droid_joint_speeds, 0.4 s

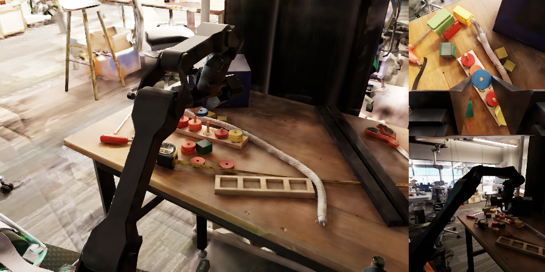R joints 3 134 133 -72 -22 -49, 512 92 78, 26 39 -88, 83 -56 0, 33. Camera -299 -334 519, 77 40 -50, 46 -89 0

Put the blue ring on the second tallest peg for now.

[0.03, 0.01, 0.03, 0.00, 0.01, 0.03, 0.70]
